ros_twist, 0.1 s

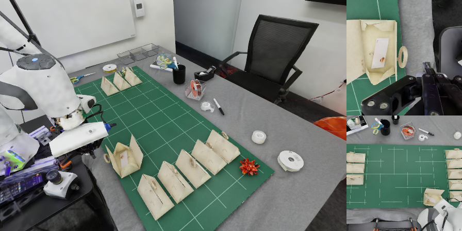R 236 -252 128, 0 0 -100, -99 12 0, 0. Camera 270 -725 627, 40 62 -68, 81 -59 -5

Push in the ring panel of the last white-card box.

twist: {linear: {x: 0.013, y: -0.002, z: -0.067}, angular: {x: 0.00, y: 0.00, z: 0.00}}
gripper: {position: 0.000}
